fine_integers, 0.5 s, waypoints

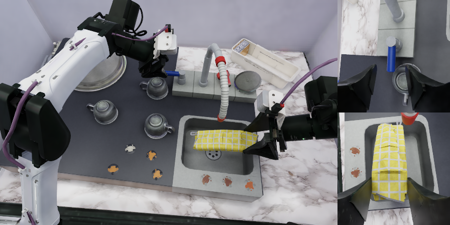R 242 -202 175, 14 84 -53, 98 -18 -2, 57. L 478 21 197, 14 -81 -57, -96 3 -27, 48. Camera 3 1 695, 52 1 -85, 1 -100 0
24181,-20231,17529,-17686,-14640,-9651,5743,47807,2149,19729,15696,-18546,10940,4752

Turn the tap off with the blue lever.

22032,-19507,16724,-17431,-14493,-9940,1643,47825,2149,19712,15698,-18547,10942,4824
